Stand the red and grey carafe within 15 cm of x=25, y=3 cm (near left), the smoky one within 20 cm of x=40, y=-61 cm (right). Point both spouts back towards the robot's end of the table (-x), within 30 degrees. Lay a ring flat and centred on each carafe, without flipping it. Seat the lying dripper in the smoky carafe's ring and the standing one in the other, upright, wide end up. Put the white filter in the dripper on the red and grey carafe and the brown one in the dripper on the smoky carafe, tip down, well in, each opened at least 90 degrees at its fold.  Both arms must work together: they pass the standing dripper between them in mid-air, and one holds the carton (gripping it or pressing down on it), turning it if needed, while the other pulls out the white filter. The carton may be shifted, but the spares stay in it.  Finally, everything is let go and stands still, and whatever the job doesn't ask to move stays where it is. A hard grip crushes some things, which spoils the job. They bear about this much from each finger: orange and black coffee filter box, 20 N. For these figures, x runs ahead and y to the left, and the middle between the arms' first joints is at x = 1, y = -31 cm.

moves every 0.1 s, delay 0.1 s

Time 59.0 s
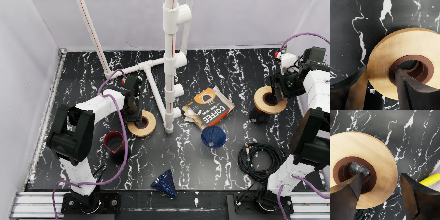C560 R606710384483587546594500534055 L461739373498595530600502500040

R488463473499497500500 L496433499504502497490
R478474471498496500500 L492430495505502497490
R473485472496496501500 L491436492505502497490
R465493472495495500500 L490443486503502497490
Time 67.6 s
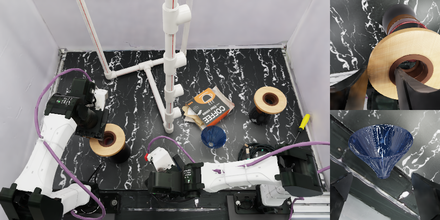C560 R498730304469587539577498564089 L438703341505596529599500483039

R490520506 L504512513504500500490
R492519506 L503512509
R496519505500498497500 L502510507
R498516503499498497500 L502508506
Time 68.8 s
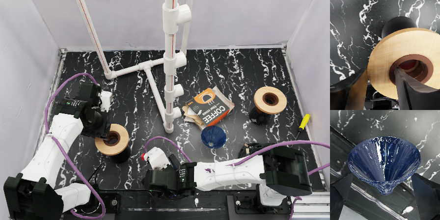C560 R495734306467586539576500565089 L439711345505595531599501483039

R502507501
R502504500
hold
hold
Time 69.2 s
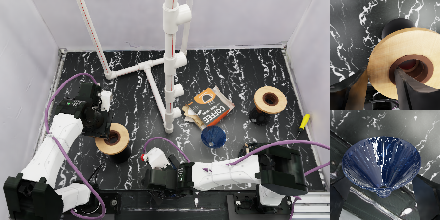C560 R495737306469587538575498566089 L439711345505595532599500483039

hold
hold
hold
hold
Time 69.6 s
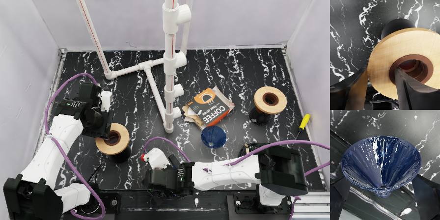C560 R496737306469587538575498566089 L439711345505594533599500483039

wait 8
R499499500500500500467 L500500499499500500517
R499499500500500500467 L500500499499500500517
R499499500501500500476 L500500499499500500515
R499499500501500500490
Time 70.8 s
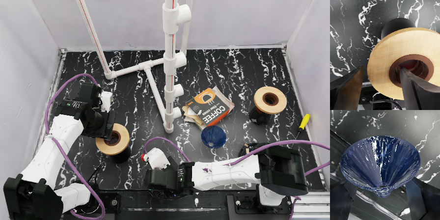C560 R495737306469587538575498566068 L439711345505595532599500483055

R499499500500500500490
R499499500500500500490
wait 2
L500498501
L500498501
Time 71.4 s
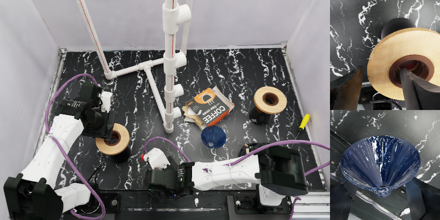C560 R495737306469587538575498566068 L439712345505595532599500483055

L500498501
L500497501
L500497501
L500497501
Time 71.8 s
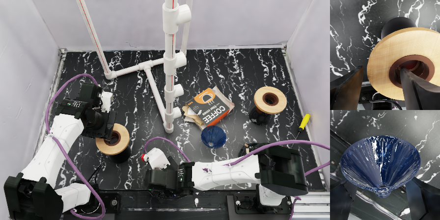C560 R495737306469587538575498566068 L439712344505595531599500483055

L500497502
L500497502
L500498501
hold
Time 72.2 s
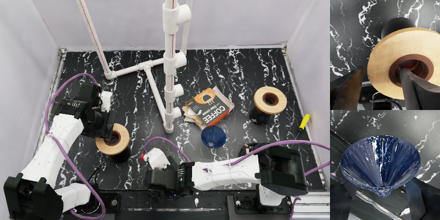C560 R496737306469587538575498566067 L439711345505595532599500483055

hold
R500500500500500500492
R500500500500500500493
R501500500500500500493
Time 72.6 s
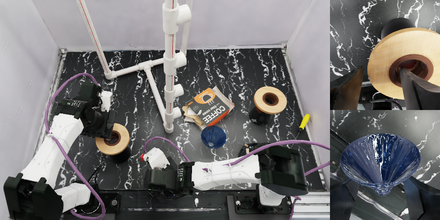C560 R495736306469587538575498566064 L439711345505595532599500483055

R500496500500500500493 L500497499
R501492500500500500504 L500493498
R501481501 L499484495
R502471502501501501500 L499477493
R508461510504503502500 L498469490
R515454518507505503500 L497465487501500500500
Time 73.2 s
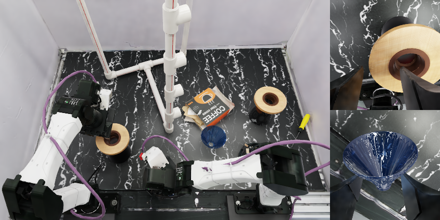C560 R494731306469587538575498566058 L439705344505594532599500483055

R500500500500500500500 L500500500
R500500500500500500500 L500500500
R499511496 L500509500
R501504498 L500504501
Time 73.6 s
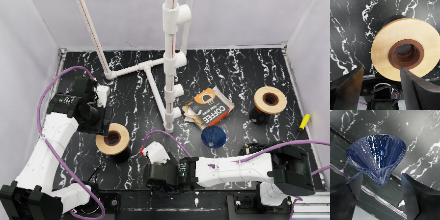C560 R495728308469586540576498565058 L439701344506594534599500483055

R500499498 L500503501
R500499498 L500503501
R501495496 L500499498
R503492495 L500495496
R506482493498500500500 L496490497502500500500
R508472492 L492484498504500499500
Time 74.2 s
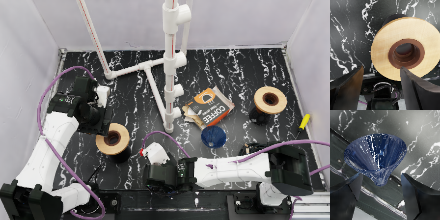C560 R495728308470587540576497565058 L439701343506594533599500483055

R509459496494502497500 L482485507509500498489
R510452500491505495500 L472486515514500498489
R510455507486507490490 L467495524517502497487
R513465514483510485490 L469502533520505497495
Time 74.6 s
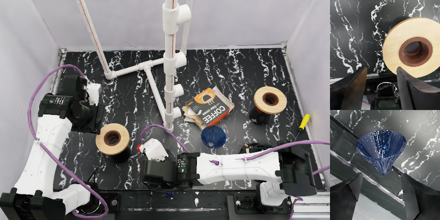C560 R493713307469588536577501564055 L431697345504591541599501489043

R517486511485508483500 L482507528515507497500
R518502508482507479500 L490510524512508498500
R519507505479506478500 L495507522511508498500
R512505509477508479494 L497507517509506498500
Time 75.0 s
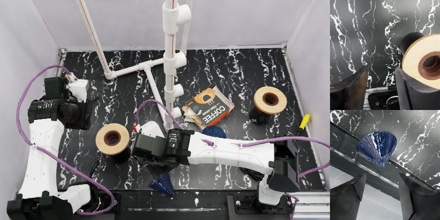C560 R493708313484595525582499557048 L425698351506586551599501487040

R509505513476511480494 L498506512506505498500
R513512511475511480495 L502504508504505498500
R515517506474511481500 L503503506503504498500
R517524503474512483500 L502504505503503498500
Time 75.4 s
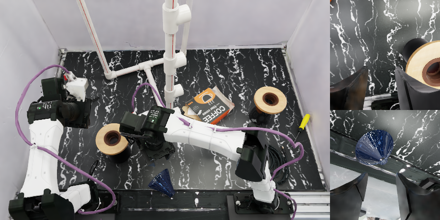C560 R491710321498600508588498547042 L424699353508584553599500485040

R517526500476513485500 L502504505503503499500
R515521497480511488500 L501504503502502499500
R511518495484510491500 L501503502
R508514494487509493500
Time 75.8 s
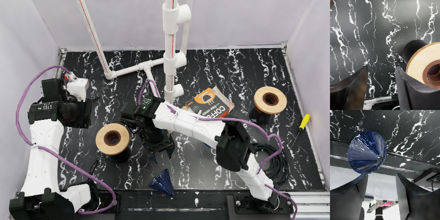C560 R493718324509599490592495538042 L425700354510583554599500483040

R506512494489509494500
R506511495490508494500
R507511496491508495500
R507507496492506495500
